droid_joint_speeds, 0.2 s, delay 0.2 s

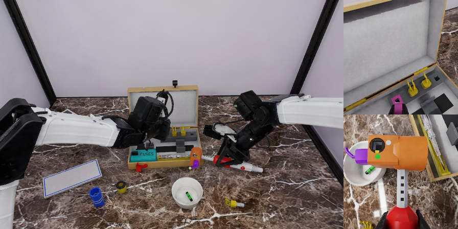R joints 30 102 70 -43 -34 -42, 288 -145 89, -7 61 -79, 95 -20 -24, 30. L joints -47 116 78 3 -22 -12, 426 36 120, 79 -31 -53, -37 -93 -2, 7. Camera -169 -1 663, 76 0 -65, 0 -100 -1

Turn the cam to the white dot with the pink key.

[0.08, 0.08, 0.09, 0.02, 0.00, 0.05, 0.82, 0.15, -0.19, -0.04, -0.24, 0.72, 0.32, 0.99]
